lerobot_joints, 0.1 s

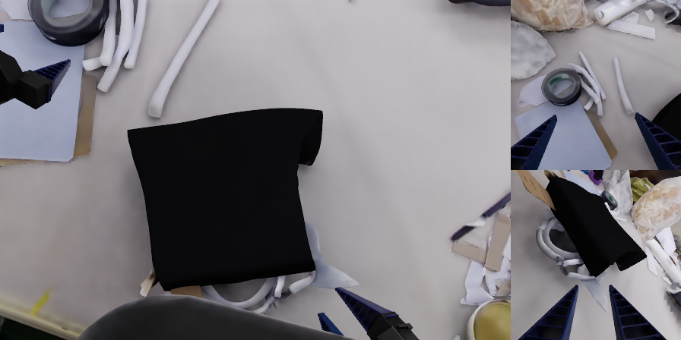R joints 25 -57 36 -132 4 4 -113, 224 -88 116, 59 70 -40, 74 -27 62, 42. L joints -3 32 28 -119 54 73 107, 438 356 205, 76 -23 -60, -27 -96 2, 103. Camera 135 -12 872, 30 7 -95, 24 -97 0
{"right_j1.pos": 25.3, "right_j2.pos": -56.7, "right_j3.pos": 36.0, "right_j4.pos": -131.8, "right_j5.pos": 3.7, "right_j6.pos": 3.6, "right_j7.pos": -113.0, "right_grip.pos": 41, "left_j1.pos": -2.6, "left_j2.pos": 32.0, "left_j3.pos": 27.5, "left_j4.pos": -118.6, "left_j5.pos": 54.1, "left_j6.pos": 73.0, "left_j7.pos": 107.2, "left_grip.pos": 100}

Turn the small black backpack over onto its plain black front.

{"right_j1.pos": 21.4, "right_j2.pos": -57.6, "right_j3.pos": 41.2, "right_j4.pos": -132.2, "right_j5.pos": 5.8, "right_j6.pos": 7.0, "right_j7.pos": -115.6, "right_grip.pos": 41, "left_j1.pos": -2.6, "left_j2.pos": 32.0, "left_j3.pos": 27.5, "left_j4.pos": -118.6, "left_j5.pos": 54.1, "left_j6.pos": 73.0, "left_j7.pos": 107.2, "left_grip.pos": 100}
